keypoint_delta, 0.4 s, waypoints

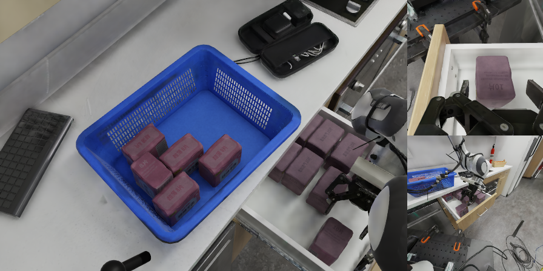R 287 890 256, -46 69 -56, -77 0 64, 81. Camera 851, -4 87 50, 100 4 0

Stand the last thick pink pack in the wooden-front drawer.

R488545488505502501503504499
